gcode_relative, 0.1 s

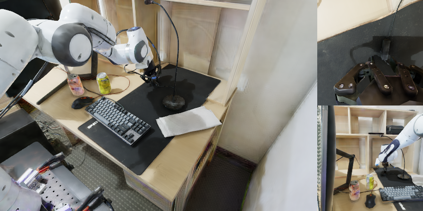R 822 92 43, 27 -13 -95, 88 -36 30, 43. Camera 96 -457 623, 62 44 -65, 58 -81 0

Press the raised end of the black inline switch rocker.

G91 G1 X0.7 Y-0.4 Z-2.7 A0.0 B0.0 C0.0 S41.7
